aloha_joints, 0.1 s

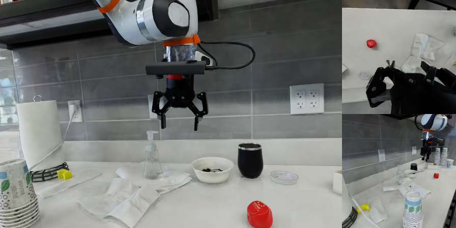R joints -2 -5 -8 -132 4 126 -23, 489 -75 222, -2 7 -100, -19 98 7, 84. Camera -14 -311 328, 88 45 -11, 45 -89 -7
[-0.031, -0.079, -0.147, -2.299, 0.062, 2.198, -0.409, 1.00]

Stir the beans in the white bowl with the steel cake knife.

[-0.062, 0.070, -0.179, -2.163, 0.084, 2.283, -0.594, 1.00]
